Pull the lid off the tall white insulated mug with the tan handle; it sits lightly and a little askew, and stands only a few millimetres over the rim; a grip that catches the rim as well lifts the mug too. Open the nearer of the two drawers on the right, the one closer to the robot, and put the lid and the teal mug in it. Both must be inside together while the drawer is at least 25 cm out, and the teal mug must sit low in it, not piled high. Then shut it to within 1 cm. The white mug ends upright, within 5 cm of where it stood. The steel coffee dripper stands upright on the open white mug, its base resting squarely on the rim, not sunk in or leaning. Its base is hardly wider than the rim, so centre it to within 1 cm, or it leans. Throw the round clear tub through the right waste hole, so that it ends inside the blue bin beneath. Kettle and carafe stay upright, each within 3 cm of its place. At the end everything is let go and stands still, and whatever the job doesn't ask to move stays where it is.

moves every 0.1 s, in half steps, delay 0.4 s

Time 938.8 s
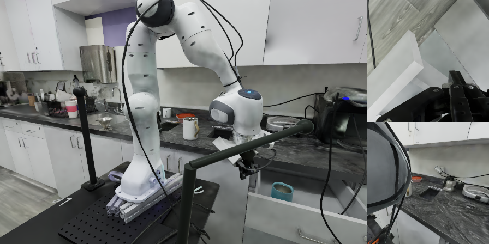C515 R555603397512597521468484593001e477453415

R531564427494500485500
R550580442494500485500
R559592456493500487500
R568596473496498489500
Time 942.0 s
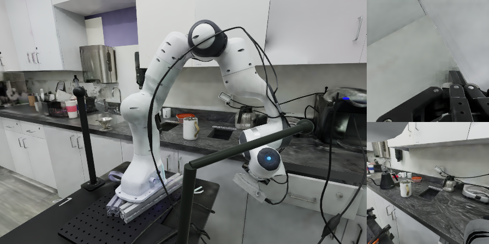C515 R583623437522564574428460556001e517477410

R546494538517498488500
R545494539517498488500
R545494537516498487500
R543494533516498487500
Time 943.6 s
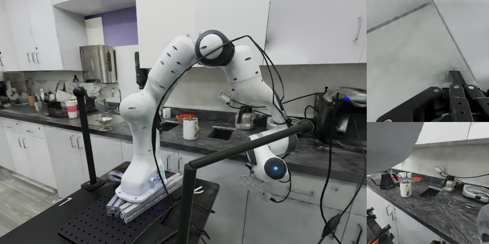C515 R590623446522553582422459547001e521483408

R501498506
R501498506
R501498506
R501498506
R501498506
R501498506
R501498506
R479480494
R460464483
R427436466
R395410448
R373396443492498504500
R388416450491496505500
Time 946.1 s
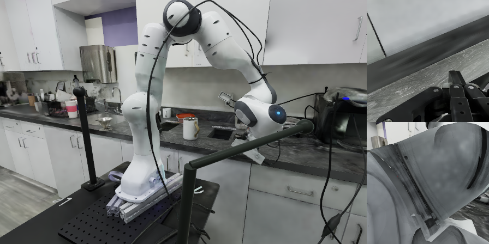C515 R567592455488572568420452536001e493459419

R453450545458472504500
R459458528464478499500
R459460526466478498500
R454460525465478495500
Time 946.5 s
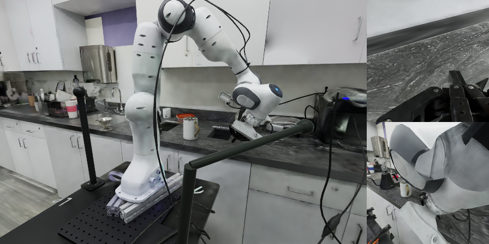C515 R561585465472582550419452533001e486456423

R455464523467480496500
R447462527468480495500
R441462524470482496500
R435460522468482495500
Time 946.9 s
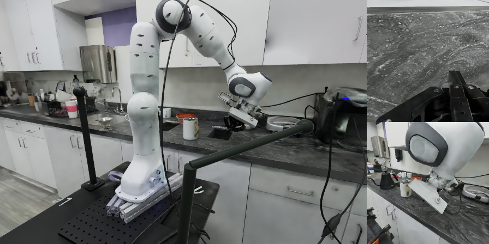C515 R556579475466588534414457528001e481455427

R451468506474488494500
R448468504478490495500
R443468503483490496500
R434468508484488497500
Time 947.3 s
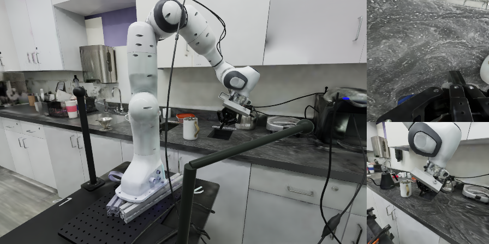C515 R547575485464591520411460522001e477453429

R447474498485490496500
R443474500487490497500
R436474499488490498500
R428472503490490500500
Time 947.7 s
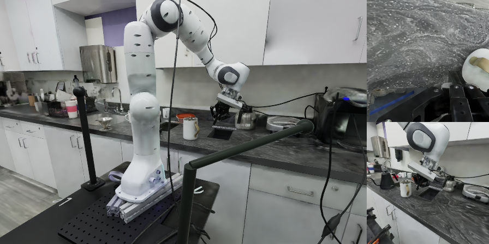C515 R539570492462592513410460517001e472453430

R443476497491494498500
R439476502494494498500
R431474506496496499500
R421472511496494499500
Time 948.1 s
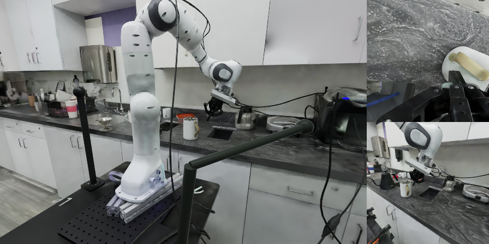C515 R530567498460591509409459511001e468452431

R436478502494498498500
R433478502494498498500
R429478502496498499500
R422476506496496499500
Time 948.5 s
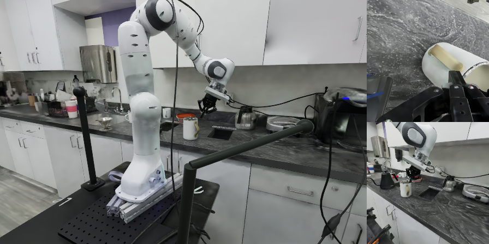C515 R521563503458591506410458505001e464452431

R439482499e457496473
R438480501495498496500e459498471
R433478502496498499500
R425476506497498500500
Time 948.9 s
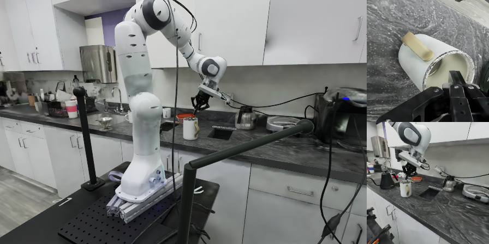C515 R510559509456590504410456500001e460451430

R446480497
R444480499497500497500
R439478502497498497500
R427476510496496499500
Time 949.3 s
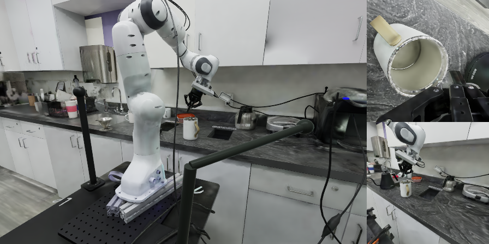C515 R499556514455589502411455495001e457451429

R445480504
R445478507495498496500
R444474511497498497500
R435470519497498500500
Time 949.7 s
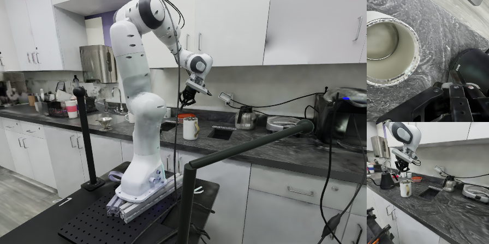C515 R489553518453588501412453491001e454451428

R451476512
R450478511497500497500
R446478513496498499500
R434476518496496499500
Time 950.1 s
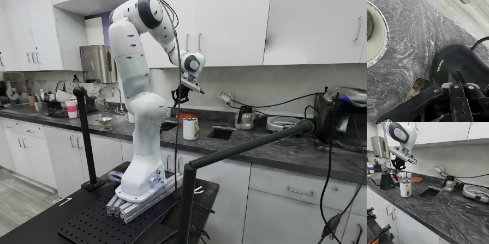C515 R478550523451587499413452486001e452451428

R451482512
R450484514497498497500
R446488515496498499500
R435488522496496499500
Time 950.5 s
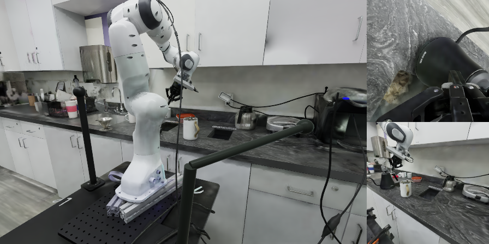C515 R468547528450587497415450482001e451451428

R453492516
R451494519496498499500
R448496522496498502500
R438498529496496502500
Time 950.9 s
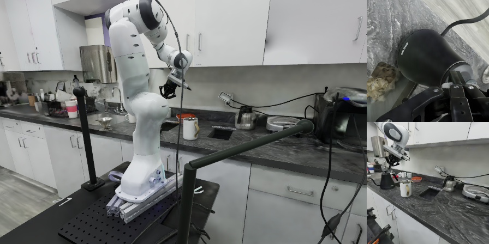C515 R457544532449586495417450477001e450451428

R454500522
R451504525496500499500
R448506529498502499500
R438508535498500499500
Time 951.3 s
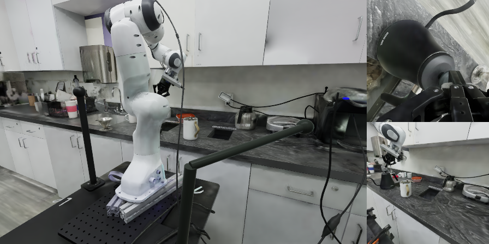C515 R446543536448585492419448473001e450452430

R454510527
R452512528498506496500
R448516532497512495500
R438518535496514492500
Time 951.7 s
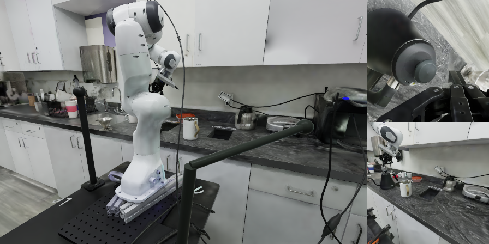C515 R435542539446584490422446470001e452452432

R454516527496512492500
R452518528498512493500
R450522529498514493500
R439526533495514493500
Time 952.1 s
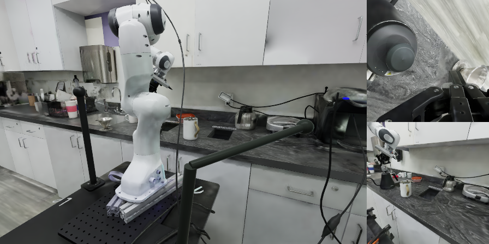C515 R424543543446583489422445470001e453452435

R456524526495512493500
R453528526495512493500
R453532529496512492500
R443536531498512490500
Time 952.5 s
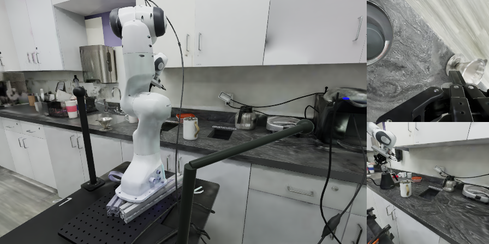C515 R413544546446583490421445472001e453453438

R461534525499510489500
R459538526497510487500
R457542527497510487500
R445546530497510487500
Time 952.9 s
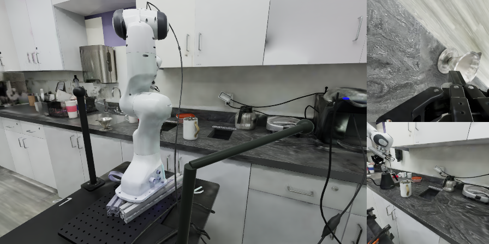C515 R401546549444582490421443476001e455454442

R461540525498510490500
R456542526498510490500
R454546527499510489500
R443550531499510489500
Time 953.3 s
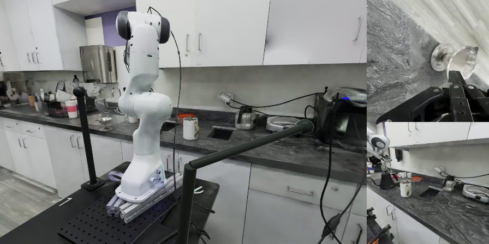C515 R391549551445583491420444479001e457456448

R457544524499508489500
R454544525498508490500e488524547
R459542528499508489500e485524544
R460544530499508489500
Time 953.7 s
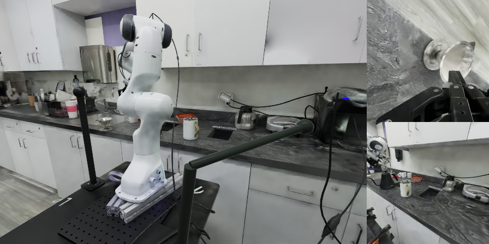C515 R380553554445583491419444482001e458458454

R467542527502508488500
R479538526502508488500
R490536525502508488500
R495532525502506488500
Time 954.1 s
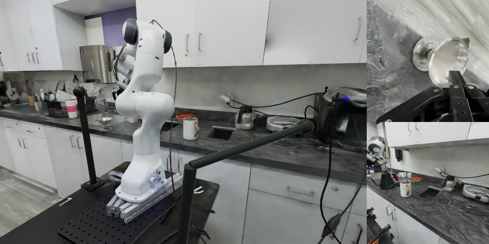C515 R370556555444582490419443484001e457461461

R499530523503506487500
R502530520503506487500
R503530518503506487500
R503528518503506487500
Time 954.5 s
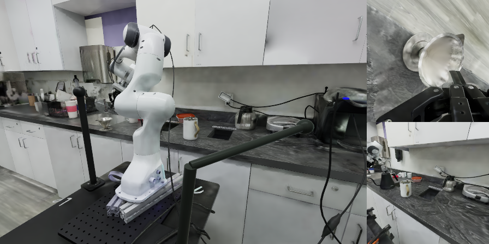C515 R363559557444582490419443486001e456464465

R505528519504506488500
R508526519504504488500
R515526517504504488500
R519524515504504488500
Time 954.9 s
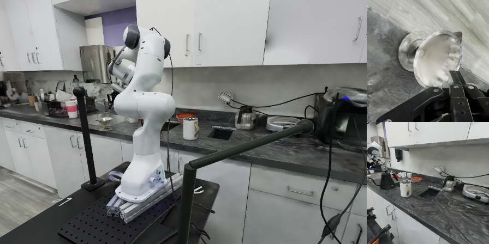C515 R360560557444582490419443487001e455466467

R521524515504504488500
R523522513504504488500
R523522513506504487500
R518518510504504488500
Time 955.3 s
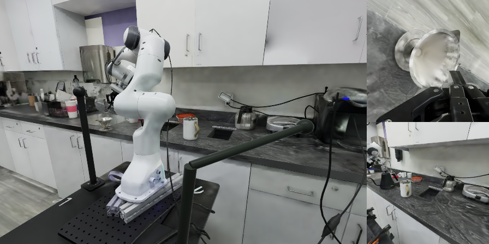C515 R359561558444582490419443487001e455467469

R512512504502502491500
R507504501
R506500499
R503496500
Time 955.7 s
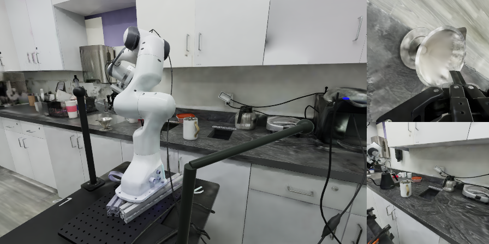C515 R361563560447584492417446487001e454467469

R503496500
R501496498
R503498497
R503498497
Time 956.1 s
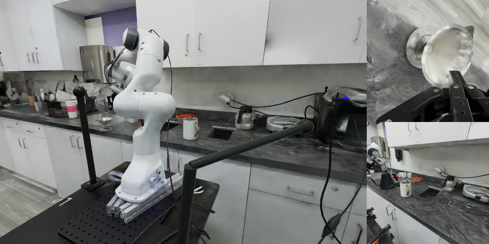C515 R361564560448585492416448488001e454467469

R501498496
R501498496
R501500496
R501500496
R501500496
R503502497
R510522498500500500535
R514544499500500500535
R517568501500500500532
R513580506502500501523
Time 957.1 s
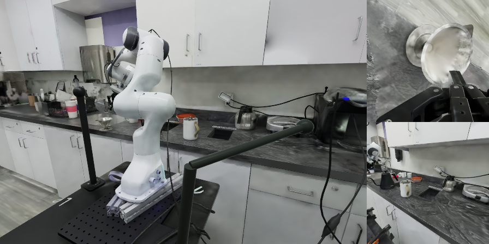C515 R361563560448585493416448488001e454467469

R505574509503498503513
R491566508
R481556508503498505500
R477546507503498505500
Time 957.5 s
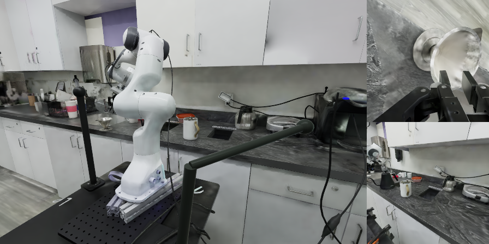C515 R364569559450586492415449489032e454468470

R478538508505498504500
R482534509505498504500
R482530509505498504500
R482528509505498504500
